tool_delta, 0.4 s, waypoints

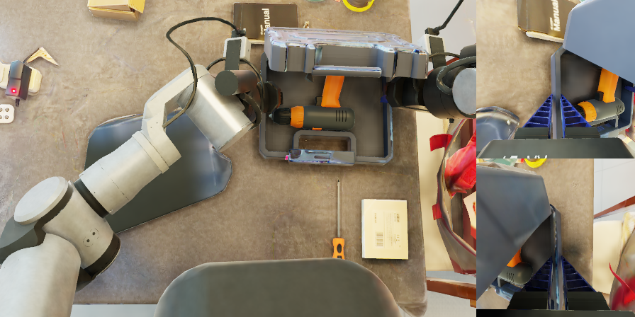R 295 976 282, -31 91 27, 94 33 -4, 18. L 48 977 287, 33 87 36, 94 -34 -2, 18. Camera 1007, 0 99 17, 100 0 0

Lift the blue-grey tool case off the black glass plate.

R499501500500499499482 L502501500500500500482
